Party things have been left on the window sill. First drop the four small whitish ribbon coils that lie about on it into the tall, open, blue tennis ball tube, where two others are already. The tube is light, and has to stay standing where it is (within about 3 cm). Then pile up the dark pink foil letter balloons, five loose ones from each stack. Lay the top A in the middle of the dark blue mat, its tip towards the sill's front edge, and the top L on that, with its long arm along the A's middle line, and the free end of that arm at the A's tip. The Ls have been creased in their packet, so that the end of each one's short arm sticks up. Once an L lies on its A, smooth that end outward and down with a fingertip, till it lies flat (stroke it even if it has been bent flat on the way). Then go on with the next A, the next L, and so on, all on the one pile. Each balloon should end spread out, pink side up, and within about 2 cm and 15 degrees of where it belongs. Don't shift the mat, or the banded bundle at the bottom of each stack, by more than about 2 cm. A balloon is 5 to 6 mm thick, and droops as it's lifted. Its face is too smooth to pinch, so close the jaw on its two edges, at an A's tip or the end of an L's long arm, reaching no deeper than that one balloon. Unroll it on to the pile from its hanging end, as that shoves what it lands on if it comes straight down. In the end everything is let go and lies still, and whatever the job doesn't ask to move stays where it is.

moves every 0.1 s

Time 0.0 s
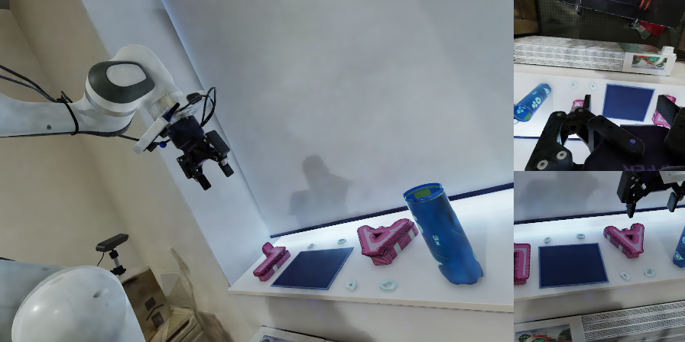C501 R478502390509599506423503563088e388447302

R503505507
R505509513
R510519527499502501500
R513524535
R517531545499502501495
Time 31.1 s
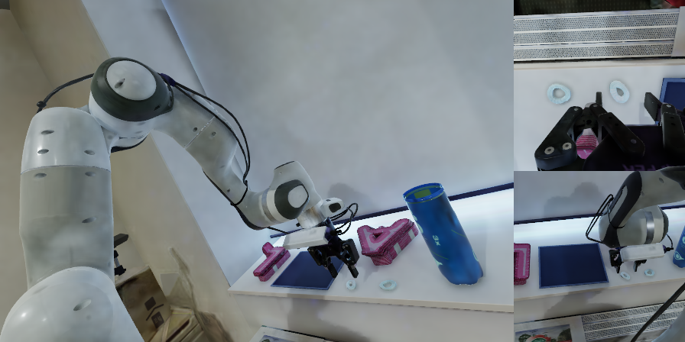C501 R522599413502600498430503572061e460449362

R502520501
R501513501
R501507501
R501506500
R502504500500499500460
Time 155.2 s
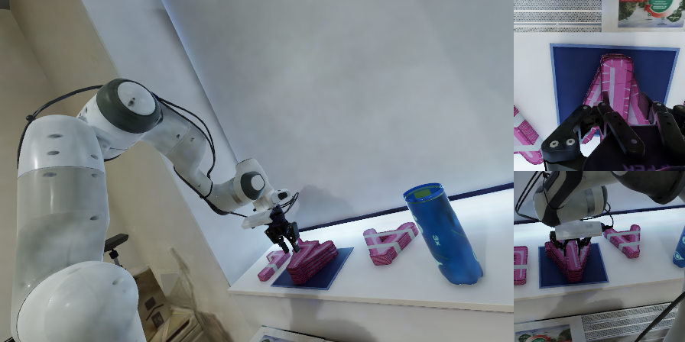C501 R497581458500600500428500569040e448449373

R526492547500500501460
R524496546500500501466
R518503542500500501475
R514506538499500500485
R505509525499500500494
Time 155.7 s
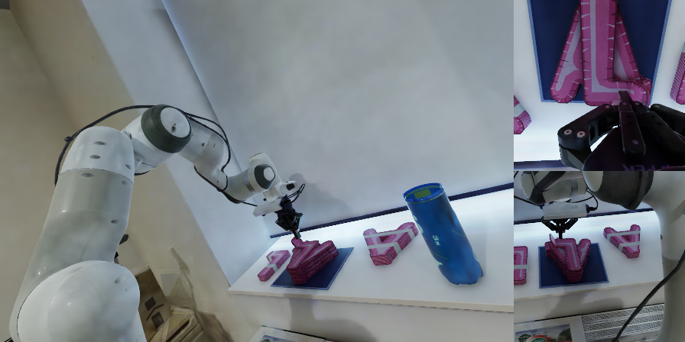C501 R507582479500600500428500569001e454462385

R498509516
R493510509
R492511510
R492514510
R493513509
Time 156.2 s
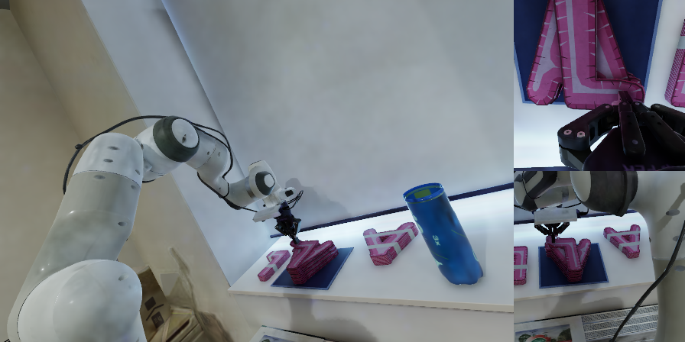C501 R503588484500600499427500569001e455467390

R494508509
R493504509
R492501509
R493501507
R495495506
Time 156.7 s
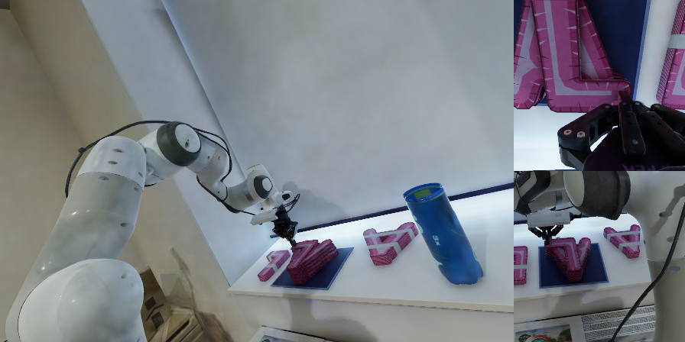C501 R500589488500600500427500569001e454469392

R496489505
R497481503
R497478502
R498486501
R498497500
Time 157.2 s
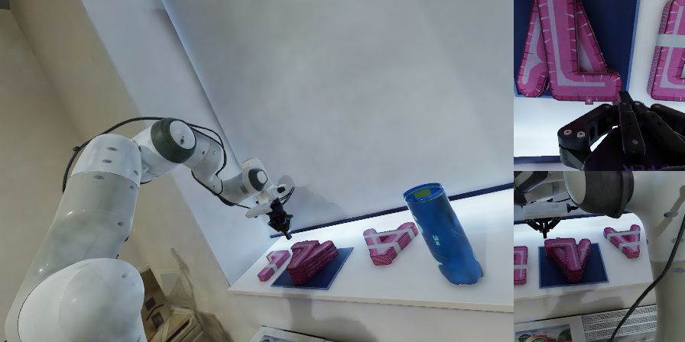C501 R499582489500600499427501569001e452466391

R499503500
hold
hold
hold
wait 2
R500493495501500500514
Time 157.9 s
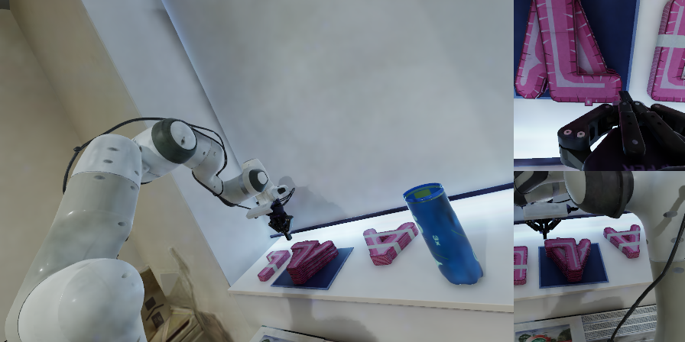C501 R499582489500600500428500569002e452465390

R501486490500500500509
R502473479500500500529
R503466474500500501520
R504459468500500501540
R504456465500500500538
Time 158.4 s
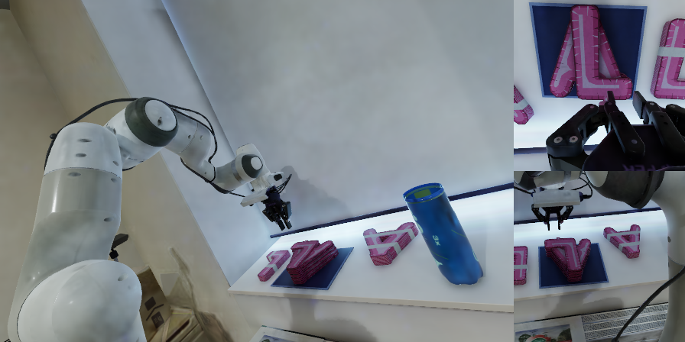C501 R501566478500600500428500570035e449455380

R502460469500500500540
R501465472500500500540
R502478481500499501539
R502486487500499500530
R500495494500500500522
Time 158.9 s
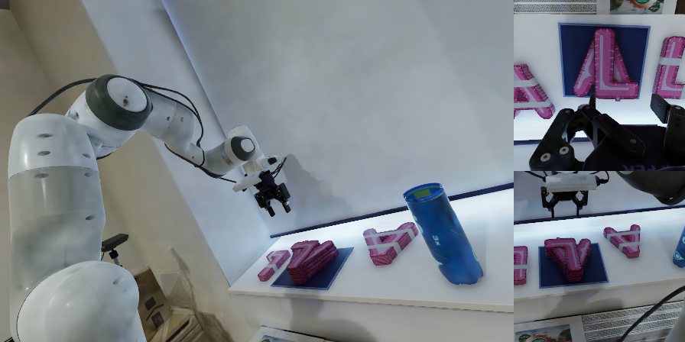C501 R502552467500600500428500569080e445446369

R499499498500500500513
hold
hold
hold
hold
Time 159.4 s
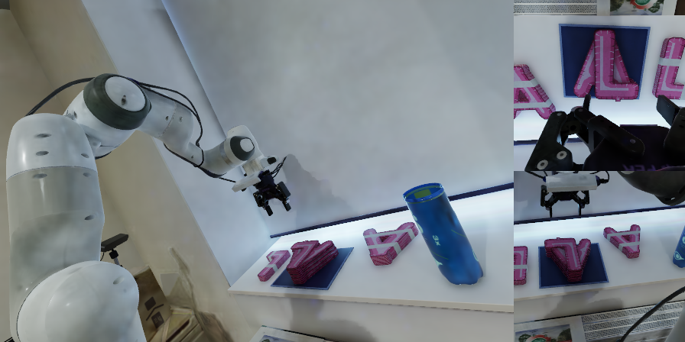C501 R502552467500600500428500569088e444445369

hold
hold
hold
hold
hold
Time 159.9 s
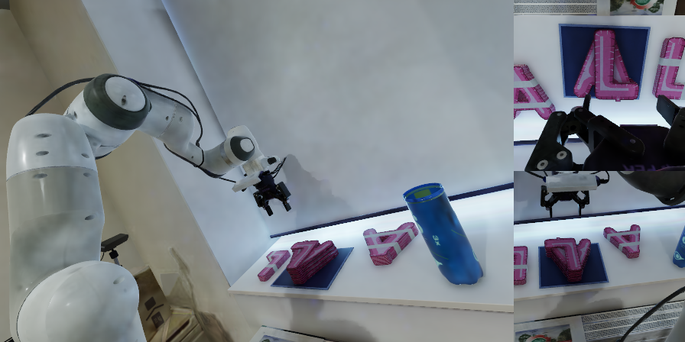C501 R502552467500600500428500569088e444445369

hold
hold
hold
hold
hold
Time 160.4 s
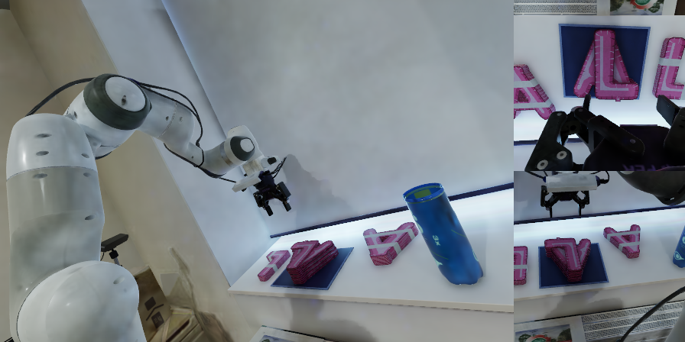C501 R502552467500600500428500569088e444445369

done
